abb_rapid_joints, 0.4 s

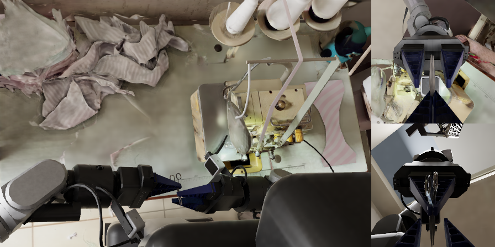R joints -7 -45 60 -101 16 -53 61, 120 55 228, 8 97 25, -48 25 -84, 28. L joints 6 73 -34 -127 -42 -41 80, 141 54 215, -8 -97 -24, -51 25 -83, 4. Camera 142 196 1012, 18 -20 -96, -3 -98 20
T_ROB_R: MoveAbsJ [-6.9,-44.6,59.9,-101.0,16.3,-53.1,61.0], vmax, fine, tool0;
T_ROB_R: g_MoveTo 28.2;
T_ROB_L: MoveAbsJ [5.9,72.6,-34.4,-127.2,-41.6,-41.2,80.1], vmax, fine, tool0;
T_ROB_L: g_MoveTo 3.5;

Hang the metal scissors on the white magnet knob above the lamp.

T_ROB_R: MoveAbsJ [-6.6,-44.9,59.8,-100.8,16.2,-53.6,60.7], vmax, fine, tool0;
T_ROB_R: g_MoveTo 28.6;
T_ROB_L: MoveAbsJ [7.4,74.2,-32.0,-127.1,-39.3,-42.8,81.5], vmax, fine, tool0;
T_ROB_L: g_MoveTo 0.0;
